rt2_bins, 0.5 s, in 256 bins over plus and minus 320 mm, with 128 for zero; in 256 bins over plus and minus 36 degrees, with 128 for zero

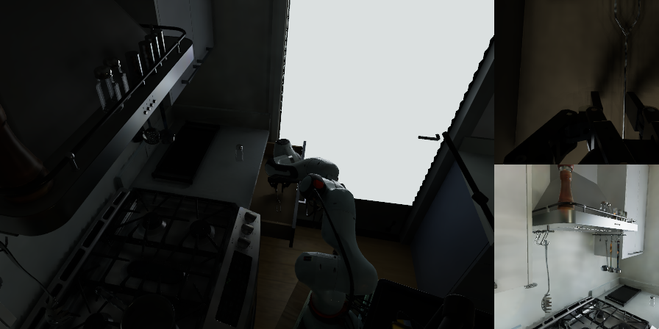R 469 -600 -159, -1 0 -100, 88 48 -1, 30. Camera -52 642 1205, 38 -65 -66, -86 -51 0

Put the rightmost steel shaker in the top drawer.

0 128 128 128 128 128 128 166
